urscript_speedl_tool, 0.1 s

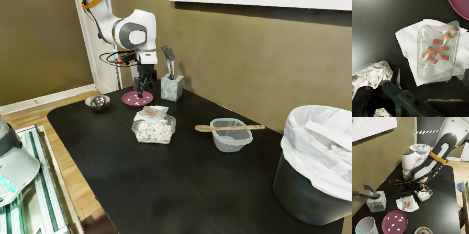R -122 382 748, -1 100 -1, 45 1 89, 88. Camera 519, 3 56 83, 100 -5 0

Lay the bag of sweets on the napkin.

speedl(in_tool([-0.003, 0.002, 0.002, 0.00, 0.00, 0.00]), a=5)
rq_move(0)
